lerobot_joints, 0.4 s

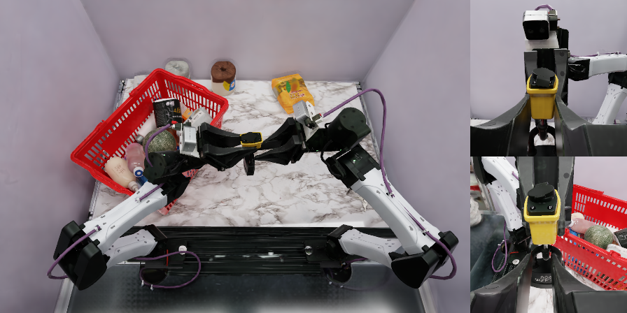R joints 32 63 66 7 -64 7, 168 -15 410, -11 99 7, 99 10 1, 22. L joints -41 61 44 59 36 -25, 166 14 444, 7 -84 54, -99 -11 -4, 25. Camera -151 56 973, 47 -2 -88, 0 -100 2
{"right_j1.pos": 32.0, "right_j2.pos": 63.4, "right_j3.pos": 65.7, "right_j4.pos": 6.5, "right_j5.pos": -63.6, "right_j6.pos": 6.5, "right_grip.pos": 22, "left_j1.pos": -41.1, "left_j2.pos": 60.6, "left_j3.pos": 43.6, "left_j4.pos": 59.4, "left_j5.pos": 35.6, "left_j6.pos": -25.4, "left_grip.pos": 24}

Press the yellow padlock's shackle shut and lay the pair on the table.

{"right_j1.pos": 32.0, "right_j2.pos": 63.2, "right_j3.pos": 65.2, "right_j4.pos": 7.5, "right_j5.pos": -62.7, "right_j6.pos": 7.0, "right_grip.pos": 21, "left_j1.pos": -41.1, "left_j2.pos": 60.6, "left_j3.pos": 43.6, "left_j4.pos": 59.4, "left_j5.pos": 35.6, "left_j6.pos": -25.4, "left_grip.pos": 0}
